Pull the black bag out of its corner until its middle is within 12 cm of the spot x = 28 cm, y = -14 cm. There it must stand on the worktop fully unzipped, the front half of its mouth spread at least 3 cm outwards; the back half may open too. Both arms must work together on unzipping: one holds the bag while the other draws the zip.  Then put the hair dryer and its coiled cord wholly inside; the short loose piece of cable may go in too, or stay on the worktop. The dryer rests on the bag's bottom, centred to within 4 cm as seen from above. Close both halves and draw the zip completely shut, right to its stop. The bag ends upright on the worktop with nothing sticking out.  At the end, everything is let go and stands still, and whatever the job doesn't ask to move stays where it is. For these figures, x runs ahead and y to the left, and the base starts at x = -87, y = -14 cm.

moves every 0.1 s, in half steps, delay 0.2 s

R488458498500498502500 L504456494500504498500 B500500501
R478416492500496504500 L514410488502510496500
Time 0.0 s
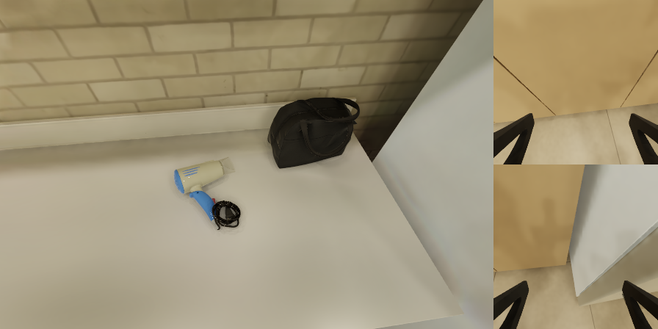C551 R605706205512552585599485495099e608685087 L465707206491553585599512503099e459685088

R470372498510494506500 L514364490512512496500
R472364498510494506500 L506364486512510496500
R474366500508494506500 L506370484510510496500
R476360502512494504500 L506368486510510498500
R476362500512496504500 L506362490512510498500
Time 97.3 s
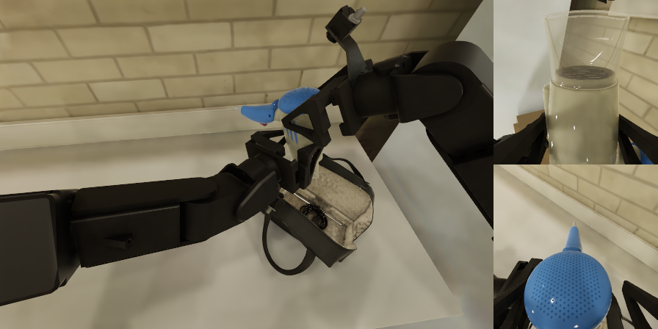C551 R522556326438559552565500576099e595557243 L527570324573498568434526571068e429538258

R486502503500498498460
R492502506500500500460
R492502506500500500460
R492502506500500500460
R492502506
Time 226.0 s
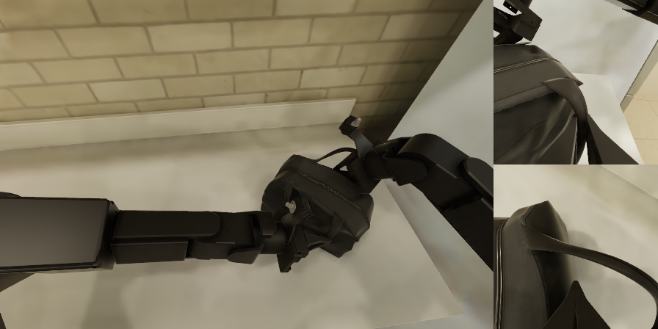C551 R550601328460580545573498568000e606569237 L539604289596526507510488401008e423561274

R479510485496492498500 L503504518
R479510485496492498500 L503504518
R479510485496490498500 L503504518
R479510485496490498500 L503504518
R479510485496492498500 L503504518
R479510485496492498500 L503504518
R479510485496492498500 L503504518
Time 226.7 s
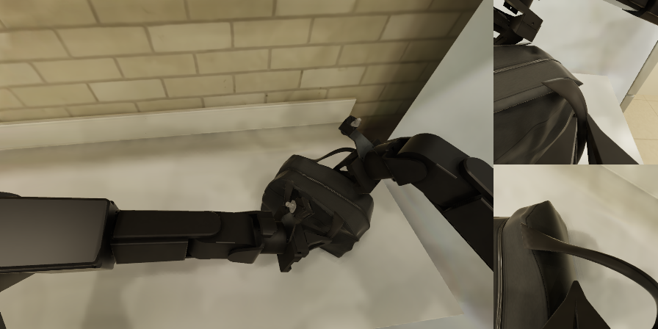C551 R550601328460580545573498569000e606569237 L539604289596526507511488401008e423561274

R479510485496492498500 L503504518
R481508489496492498500 L499504512
R484506493496492498500 L498506508
R488504497496492498500 L494506504
R492502502496494498500 L492506500
R496500508 L492506500
R499498512 L492506500
R499498512 L492506500
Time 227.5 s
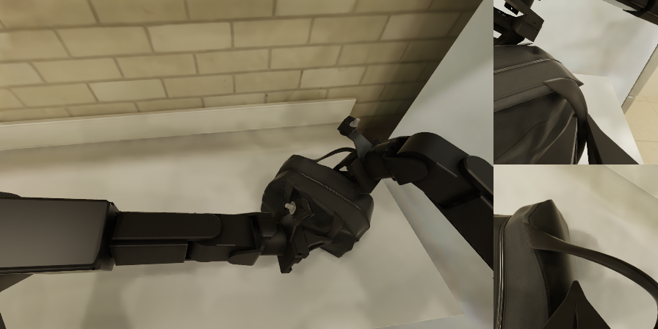C551 R550601327459580543571498571000e606569238 L539604289596525509512488401008e423561274

R499498510 L492506500
R498496508 L492506498
R498494508 L494506498
R498494506 L494506496
R498492504 L494506496
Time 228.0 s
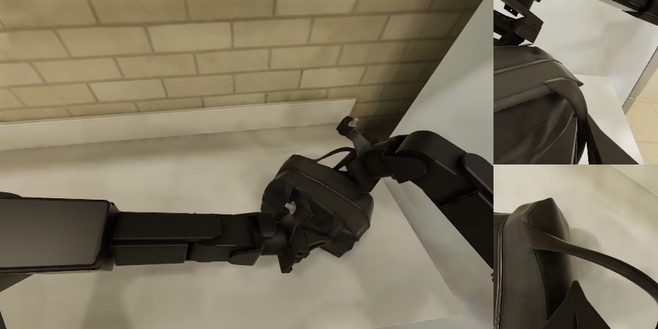C551 R550602328459581542570498572000e605568239 L539604289596525509513489401008e423561274

R500492504 L494508496
R500492502 L494508496
R500492502 L494508496
R502492500 L494508496
R502494500 L494508496
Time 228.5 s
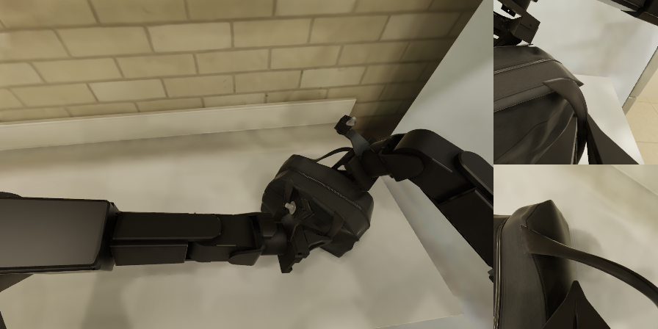C551 R550602328459581541570498572000e605568240 L539604289596525509513489401008e423561274

R502494500 L494508496
R502494500 L494508496
R502494500 L494506498
R502496500 L494506498
L496506498
L496506498
L496506498
L496506498
L498504498
L498504498
L498504498
L498504498
L498504498
L498504498
L498504498
L498504500
L498504500
R506474506498498500500 L498504500
R509450511498498498500 L498504500
R509414513500498494500 L498504500
R496396500496492494500 L498504498
R501408482502490498500 L498504498
R514430467508492504500 L500504498
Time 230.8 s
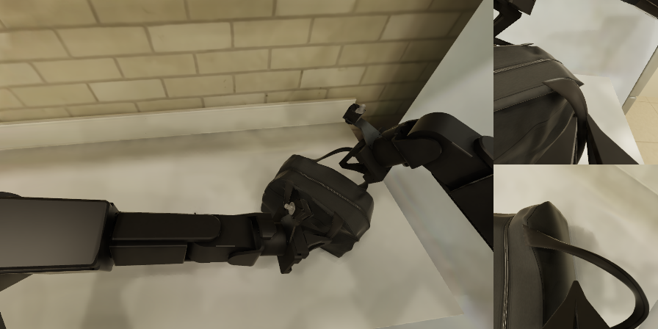C551 R553596328461584537569500572000e604566240 L539604289596525509512489401008e423561274

R529466445511494511500 L498504500
R542486432515496515500 L498504498
R540500426513496515500 L498504500
R528498425513494515500 L500504500
R522498425515492515500 L500504498
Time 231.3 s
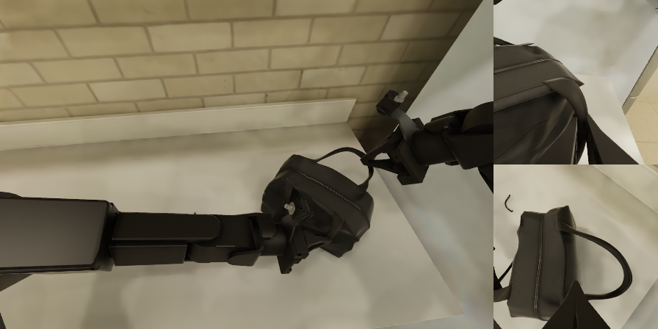C551 R558583318453579540565500576000e608566230 L539604289596525509512489401008e423561274

R526500429515492515500
R530516433513494517524 L500504498
R527530437513496517524 L500504498
R523538449507498510517 L500504498
R518552461506498508500 L500504498
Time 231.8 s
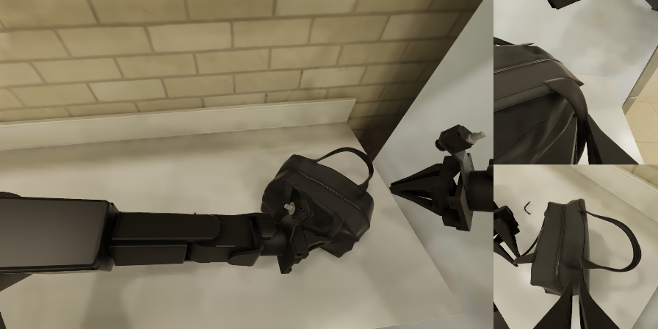C551 R565583302440564547561498579014e617574211 L539604289596525509512489401008e423561274

R514564471507498510500 L500504498
R518578471503500510500 L500504498
R522580471502500508500 L500504498
R513576475504498508500 L500504498
R511576477502500508500 L500504498
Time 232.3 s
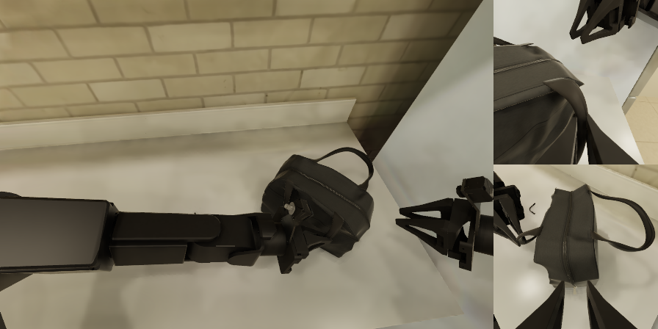C551 R570593296433554552560498580023e620581199 L539604289596525509512489401008e423561274

R511576479500500508500 L500504498
R507568482502500506500 L500504498
R505562486500500504500 L500504498
R503542486 L500504498
R503534490498500502500 L500504498
